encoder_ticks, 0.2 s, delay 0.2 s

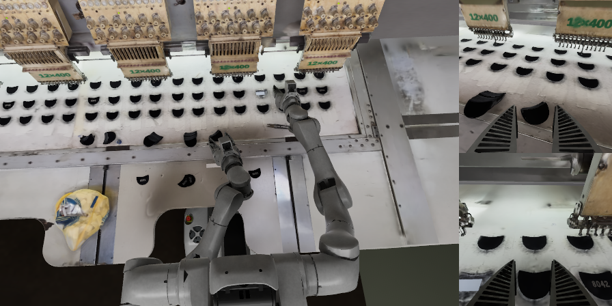R joints -38 -23 -25 -67 40 -34 -15, 801 -267 17, 81 -1 -58, 0 -100 1, 56. L joints 79 -11 33 -113 -17 44 60, 543 43 52, 79 22 -58, 27 -96 0, 61. Camera 32 26 1214, 35 -2 -94, -6 -100 0
1612,1786,1762,1289,2501,1658,1882,56,2946,1919,2422,758,1859,2551,2729,61

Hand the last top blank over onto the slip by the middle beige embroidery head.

1610,1781,1768,1268,2506,1641,1874,57,2946,1919,2422,758,1859,2551,2729,63
